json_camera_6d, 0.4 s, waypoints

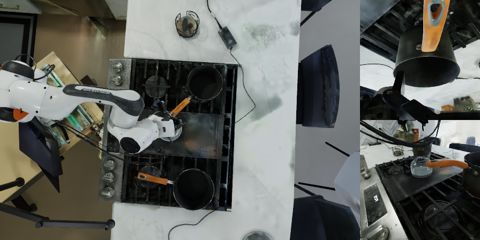R -26 -46 1200, 42 -38 82, -69 -72 2, 84. Camera 1469, 0 -4 -100
{"arm": {"position": [-0.026, -0.046, 1.200], "rotation": [-0.585, 0.581, 0.566, -0.694, -0.720, 0.022], "gripper": 0.084}}

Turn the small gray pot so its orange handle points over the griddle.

{"arm": {"position": [-0.023, -0.044, 1.202], "rotation": [-0.592, 0.584, 0.556, -0.692, -0.722, 0.022], "gripper": 0.085}}
